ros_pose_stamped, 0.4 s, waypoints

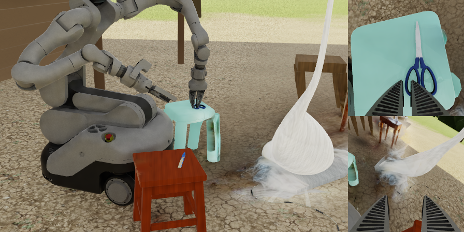R 389 -101 527, 73 41 -55, 64 -69 34, 75. L 365 372 344, -14 15 -98, 84 55 -4, 15. Camera 971 -1676 1060, -32 88 -34, 94 34 0
right_pose: {position: {x: 0.3895, y: -0.1009, z: 0.5271}, orientation: {x: -0.787, y: -0.392, z: -0.476, w: 0.023}}
right_gripper: {position: 0.0745}
left_pose: {position: {x: 0.3650, y: 0.3717, z: 0.3442}, orientation: {x: -0.474, y: -0.874, z: -0.032, w: 0.099}}
left_gripper: {position: 0.0154}

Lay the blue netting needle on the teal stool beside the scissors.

right_pose: {position: {x: 0.3896, y: -0.1010, z: 0.5271}, orientation: {x: -0.787, y: -0.391, z: -0.476, w: 0.023}}
right_gripper: {position: 0.0752}
left_pose: {position: {x: 0.3690, y: 0.3676, z: 0.4048}, orientation: {x: -0.474, y: -0.874, z: -0.032, w: 0.099}}
